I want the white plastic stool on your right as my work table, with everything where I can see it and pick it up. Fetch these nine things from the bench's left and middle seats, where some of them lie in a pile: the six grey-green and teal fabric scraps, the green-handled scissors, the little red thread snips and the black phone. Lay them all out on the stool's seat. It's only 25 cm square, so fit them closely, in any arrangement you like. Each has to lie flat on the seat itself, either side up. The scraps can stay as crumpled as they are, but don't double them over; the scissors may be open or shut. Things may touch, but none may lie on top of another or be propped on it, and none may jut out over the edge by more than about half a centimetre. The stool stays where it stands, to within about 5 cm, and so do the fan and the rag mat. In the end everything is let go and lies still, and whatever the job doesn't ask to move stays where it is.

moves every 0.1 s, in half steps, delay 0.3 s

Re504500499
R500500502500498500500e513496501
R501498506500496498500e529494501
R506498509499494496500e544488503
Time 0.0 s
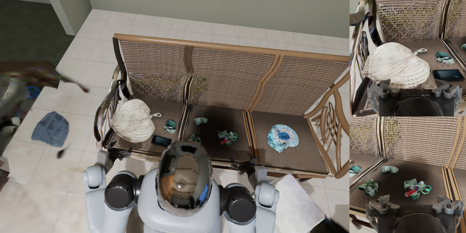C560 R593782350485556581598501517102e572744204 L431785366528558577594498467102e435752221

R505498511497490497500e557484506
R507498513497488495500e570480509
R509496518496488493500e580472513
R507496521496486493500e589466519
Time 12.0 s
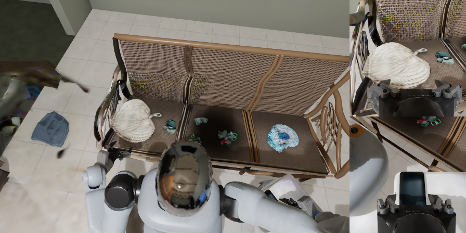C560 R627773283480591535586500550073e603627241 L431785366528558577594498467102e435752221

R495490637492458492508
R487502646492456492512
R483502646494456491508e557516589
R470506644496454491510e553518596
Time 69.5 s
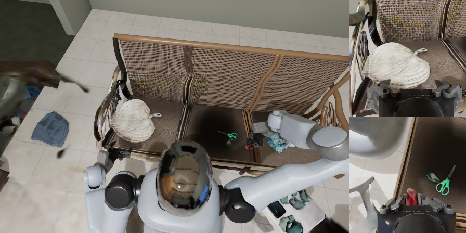C560 R613776355486599499493500600026e619636294 L431785366528558577594498467102e435752221

R583464397500534500490
R583470395500534500490
R580480391500536500490
R580488389500536498490
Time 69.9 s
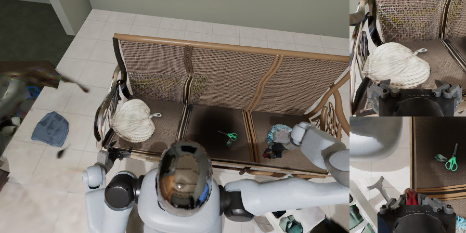C560 R629767337486599503516500599026e616630275 L431785366528558577594498467102e435752221

R579496387500536498490e476484469
R579498386500534500490e480488478
R580502381500534498490
R580502383500536498490
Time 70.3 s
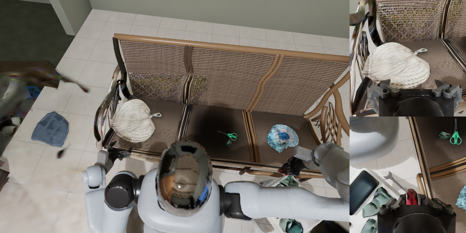C560 R644765315486599506539500592026e611626264 L431785366528558577594498467102e435752221

R578502384500536498490
R580502383500534498490
R566502401500528500490
R555502416498524499490
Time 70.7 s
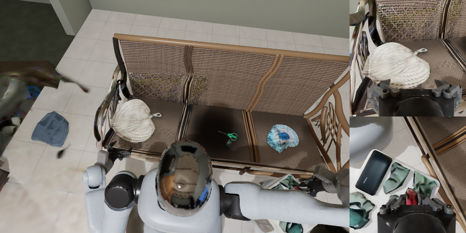C560 R659766292488599509560500580026e610626259 L431785366528558577594498467102e435752221

R532502455500514498490
R512500483e503506487
Re501504489
hold
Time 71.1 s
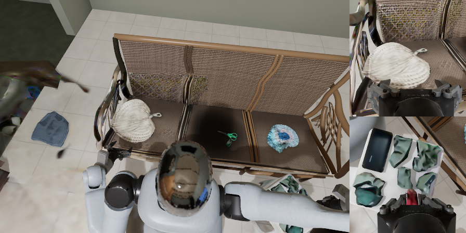C560 R669766276490599510571500570026e612628256 L431785366528558577594498467102e435752221

R503500497
R503500497
hold
hold
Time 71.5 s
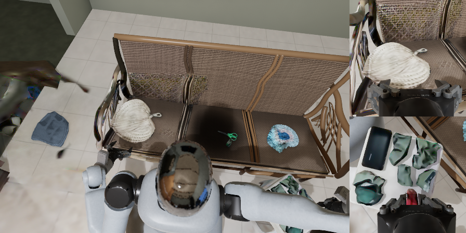C560 R669766277490599511572499570026e612629255 L431785366528558577594498467102e435752221

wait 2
R500524498
R500550498
R496558499
R496550501
R500536500
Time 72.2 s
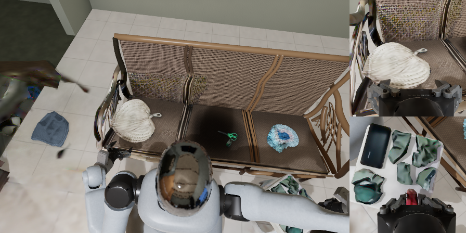C560 R670771276491599510572499570026e614631255 L431785366528558577594498467102e435752221

R500528502e516520488
R502514501500500500514e507512488
R499504504500500500508
R500500502500500500506
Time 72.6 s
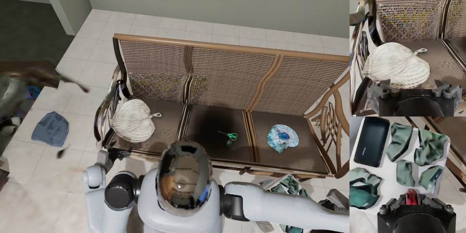C560 R669779276491599510572500570026e619635255 L431785366528558577594498467102e435752221

hold
hold
hold
hold
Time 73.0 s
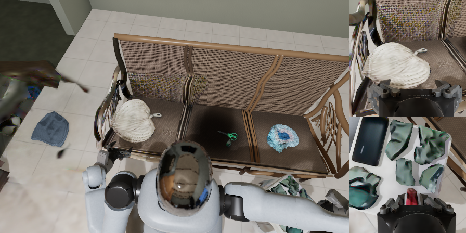C560 R669780276491599510572500570034e619635254 L431785366528558577594498467102e435752221

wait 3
R500466500
R500434500
R484426533500484498500
R459438568500470498500
R435468601500458498500
R428490609499452496500
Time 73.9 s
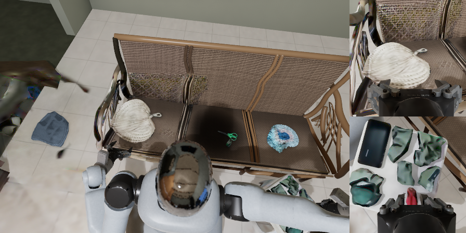C560 R669770278490599509569500572034e615632254 L431785366528558577594498467102e435752221

R419502615500450498500
R423502612500450498500
R425502614500450498500
R423504614500450498500
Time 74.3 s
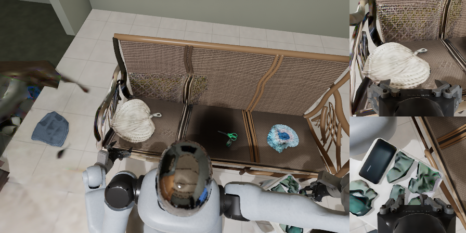C560 R656766298490599505543500590034e611627258 L431785366528558577594498467102e435752221

R421510613500450498505
R420514611500450498505e521510567
R420522609500450498505e522514579
R421528604500448498500
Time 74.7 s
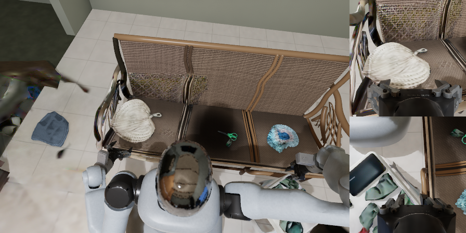C560 R642766321492600501509500600035e614628265 L431785366528558577594498467102e435752221

R420538600500448498500
R422542602500448498500
R424550599500448498500
R423556598501450498500e497534620
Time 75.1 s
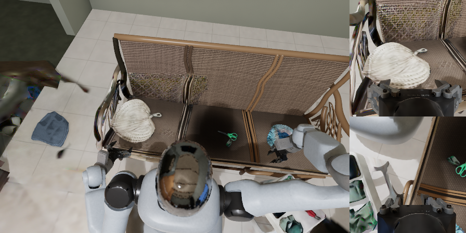C560 R627771342494600499473500596039e618633280 L431785366528558577594498467102e435752221

R422564592501450498500e484534626
R427568586501450496500
R428574582501452498500
R428578582500452498500
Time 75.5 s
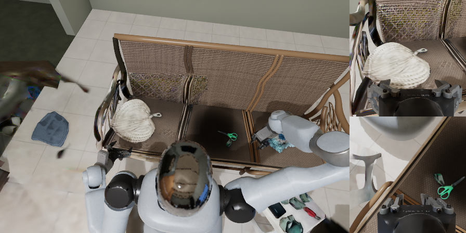C560 R613781363497600499440500580039e620640301 L431785366528558577594498467102e435752221

R440568566500460498500
R450556556502466500500
R474532527500482500500
R489512507
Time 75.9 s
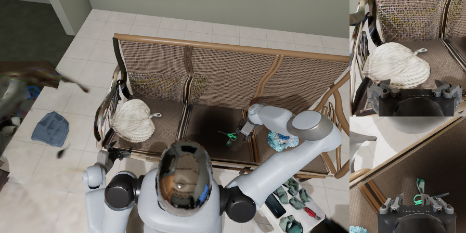C560 R599795379500600500417500556039e615648321 L431785366528558577594498467102e435752221

hold
hold
hold
R497524495
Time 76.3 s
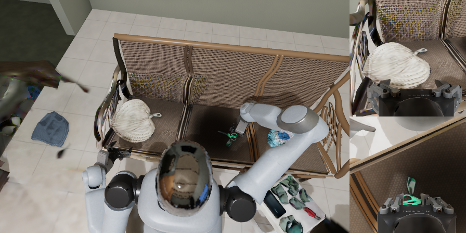C560 R596799382500600500413500550039e612653329 L431785366528558577594498467102e435752221

R494548491500502500500
R494568483
R494576483500502500500
R495568489
R498554492
R500544500
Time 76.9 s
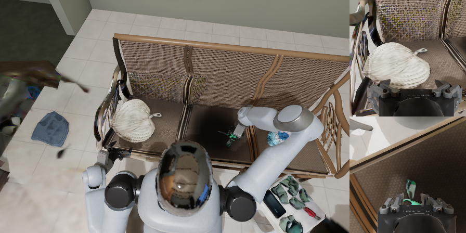C560 R595810381500600501414499551039e612659333 L431785366528558577594498467102e435752221

R500542500
R500526500500500498461
R500510500500500498461
R500500502500500500473
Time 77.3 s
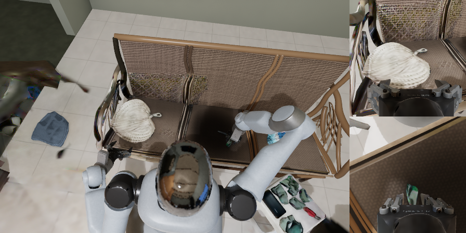C560 R594820380500600500414500551039e611665337 L431785366528558577594498467102e435752221

R500500502500500500484
R500500500500500500484
R500500500500500500484
hold
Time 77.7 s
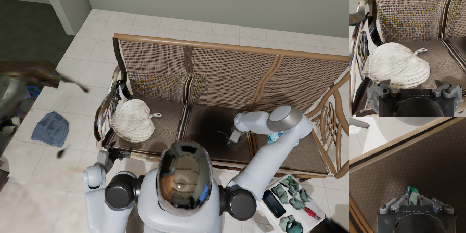C560 R594821380500600500414500551018e611666337 L431785366528558577594498467102e435752221

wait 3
R500468500
R500436500
R507400494500506500490
R515382484500512500490
R536386462502526501490
R554398443502538501490
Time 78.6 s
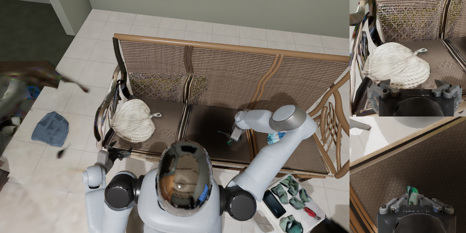C560 R595810379500600499415501553018e612659331 L431785366528558577594498467102e435752221

R566412426502546500490
R568414425502548500490
R568420419500548500490e513446379
R571426420502548500490e501448382
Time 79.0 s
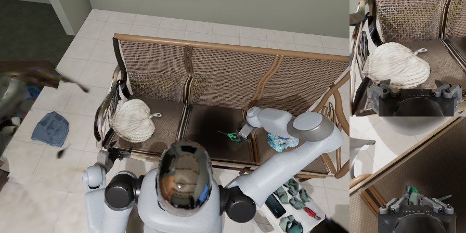C560 R604789369500600500431500572018e617645313 L431785366528558577594498467102e435752221

R577434413502550500490
R579440410502552500490
R580450408500552500490
R581458405500552500490
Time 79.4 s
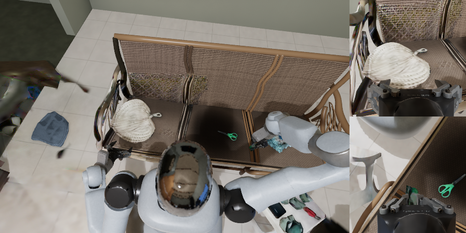C560 R619775352500600500460500592018e619635290 L431785366528558577594498467102e435752221

R586468400501552498490
R586476398500552498490e460468448
R583486397500552500490e467474465
R591492395500552498490
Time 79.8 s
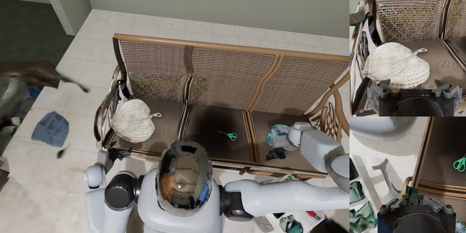C560 R635766334500600500496500600018e615629272 L431785366528558577594498467102e435752221

R591500393500550498490
R589502395500550498490
R587504396500550500490
R589504393498550500490e506504500
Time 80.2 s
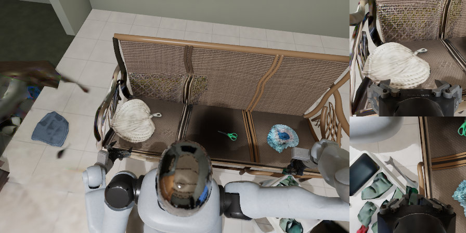C560 R651765314500600500531500595018e611626265 L431785366528558577594498467102e435752221

R588506391498550500490e512508507
R590506389498550499490
R573506405498542499490
R562504425498532499490
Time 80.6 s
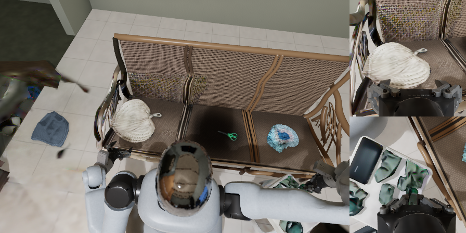C560 R668765294499600501562500578018e612627262 L431785366528558577594498467102e435752221

R533502461500518498490
R512500483500506498490
hold
hold
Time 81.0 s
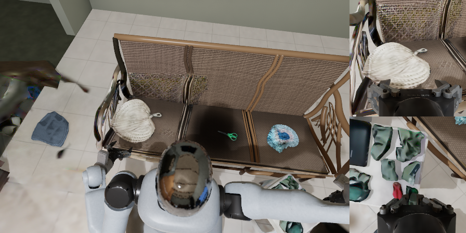C560 R680766280500600500579500562018e615630261 L431785366528558577594498467102e435752221

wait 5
R500526500
R500552500
R496560499
R495552497
R500538498
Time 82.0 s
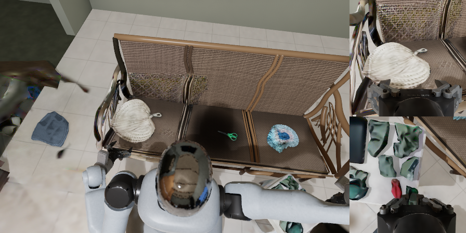C560 R681770280501600501579499562018e617631261 L431785366528558577594498467102e435752221

R499532496
R501516498499500502514
R501506498499500502514
R506500500500500500511
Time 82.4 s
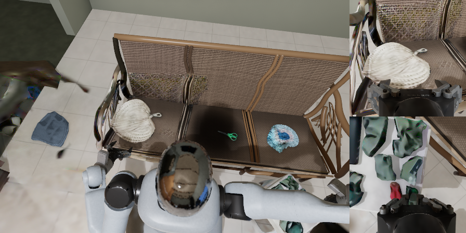C560 R680779280500600500579499562018e621636262 L431785366528558577594498467102e435752221

hold
hold
hold
hold
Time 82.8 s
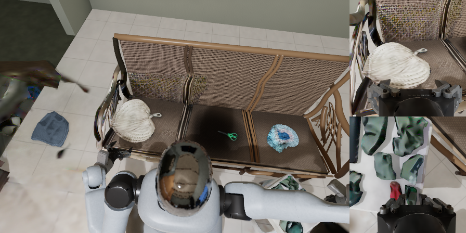C560 R680779279499600500579501562030e621636262 L431785366528558577594498467102e435752221

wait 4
R498466500
R498434500
R478426534501496498506
R447440569502492500506
R419472595503486503511
R414494602502486501508e472470536
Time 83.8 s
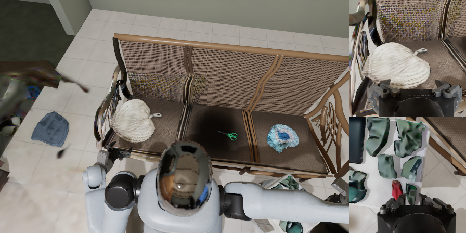C560 R679770281500600500578500562031e617632263 L431785366528558577594498467102e435752221

R407504606503486503511e478476543
R408502601501484504508
R410502601501484504511
R411502605502484501508
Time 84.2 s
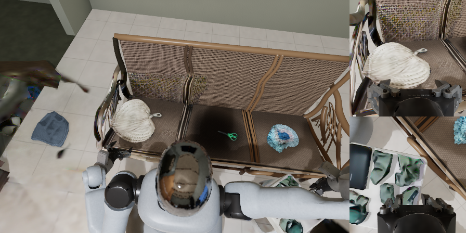C560 R663766301498600502573500568043e611626266 L431785366528558577594498467102e435752221

R411506607502484501511
R411510607501484504507e500500556
R418520607501482504509e508508566
R423528606500482502506
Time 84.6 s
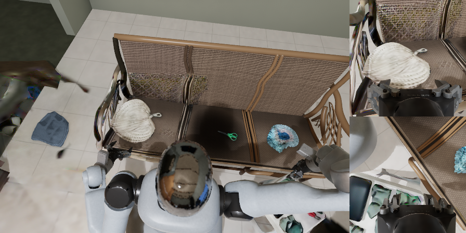C560 R646767322497600503566500575055e610624274 L431785366528558577594498467102e435752221

R426536607501484504507
R431542610503484503500
R439550610503484503505
R442556607501484504500
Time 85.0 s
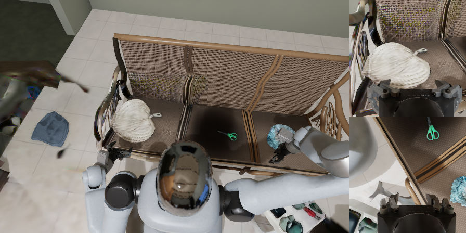C560 R630771344494600504558500582065e612628287 L431785366528558577594498467102e435752221

R451564607501486504500
R452570607501486504500
R458576603501486504500
R460578603501486504500
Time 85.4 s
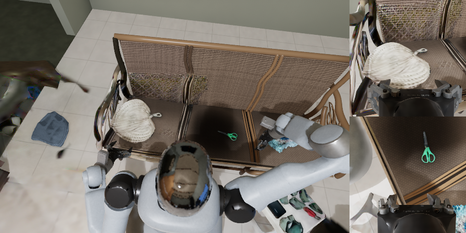C560 R619782367491599505549500587069e616638304 L431785366528558577594498467102e435752221

R468568586500488502500
R474558570500490500500
R487532538
R495512512
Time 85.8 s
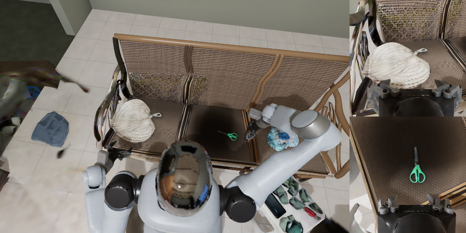C560 R611796387487599505540500591069e615650322 L431785366528558577594498467102e435752221

hold
hold
hold
R495524503
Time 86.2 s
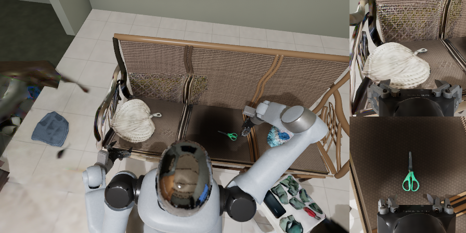C560 R609800391487599505538500592069e613656330 L431785366528558577594498467102e435752221

R489546505500498500500
R484568502
R483576504
R486566501
R492552500
R494544501
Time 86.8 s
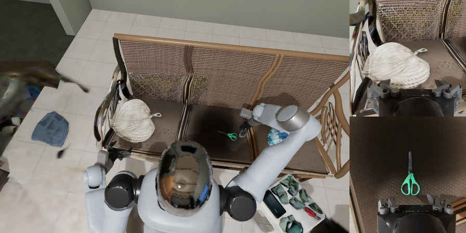C560 R607811393487599505538500593069e612662334 L431785366528558577594498467102e435752221

R494544501
R496526501500498500466
R500510500500498500466
R500500502502500500475
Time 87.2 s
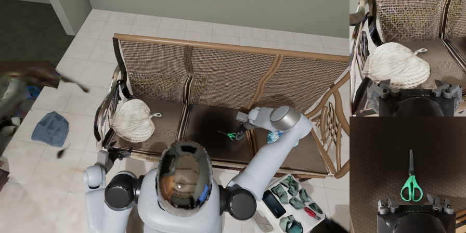C560 R605820393487599505538500593069e611669338 L431785366528558577594498467102e435752221

R500500500500500500483
R500500498500500500483
R500500500500500500483
hold
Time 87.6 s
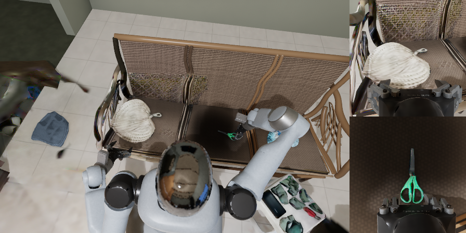C560 R605822393487599505537500593053e611670339 L431785366528558577594498467102e435752221

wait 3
R500464500
R500428500
R510390489
R516374473
R531384441502506500490
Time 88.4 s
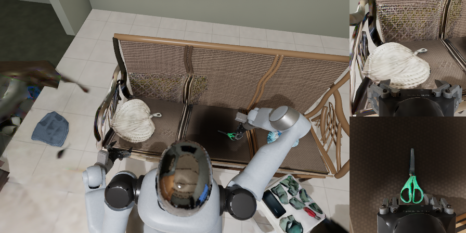C560 R604815393487599505537501593054e611665336 L431785366528558577594498467102e435752221

R541400416502508500490
R546412394500508500490
R546414394500508500490
R546418394500510500490
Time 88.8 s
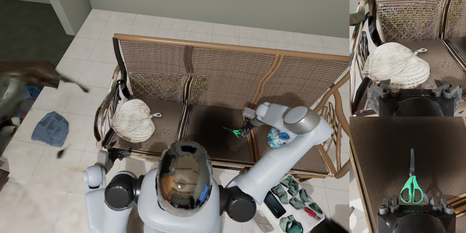C560 R610793382487599506540500592054e614648321 L431785366528558577594498467102e435752221

R547424391502510501490
R550434386502508501490e495450373
R553442382500510500490
R554452379500510500490
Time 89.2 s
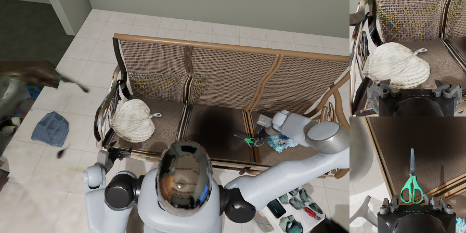C560 R619777361488599506544500590054e616635298 L431785366528558577594498467102e435752221

R558458376502510500490
R559470374500510500490
R559478372500510500490
R561490371500512500490
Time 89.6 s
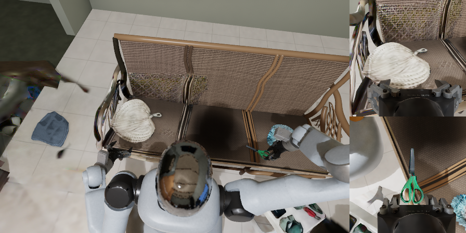C560 R630767337488599507549500587054e612627277 L431785366528558577594498467102e435752221

R560496370500512500490e474486463
R562500369500512500490e481492472
R568502368500512498490
R566504370500510498490
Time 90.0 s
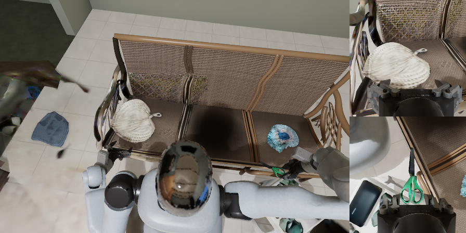C560 R641765312487599508553500585054e607623264 L431785366528558577594498467102e435752221

R566504370500510498490
R566504370500512498490
R565504370500512500490
R557504389500510500490e514530441
